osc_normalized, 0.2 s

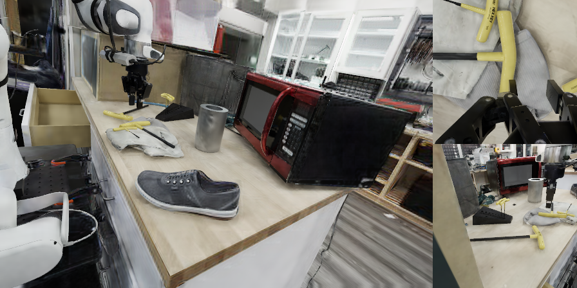R 385 128 100, 1 0 -100, -36 93 0, 40. Camera 127 -662 311, 61 70 -37, 78 -59 19

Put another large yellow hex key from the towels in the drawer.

[0.032, -0.033, -0.001, 0.001, 0.003, -0.042, 0.09]
